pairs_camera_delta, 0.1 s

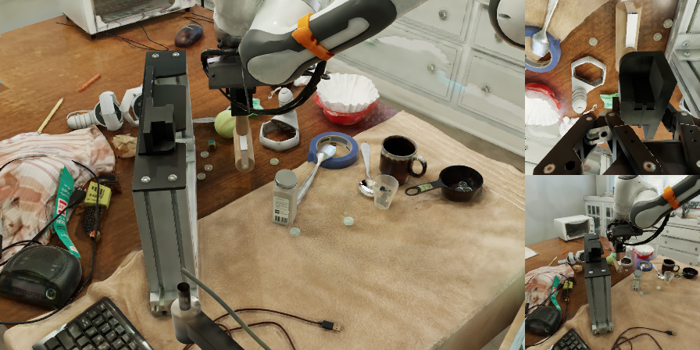R -43 -170 1242, -2 43 90, -100 5 -5, 44. Camera 879, 0 -77 -64

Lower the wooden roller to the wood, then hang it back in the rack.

position x=-4 y=-36 z=-68 rotation rx=-0.3 ry=-0.6 rz=-0.6 grip=-40
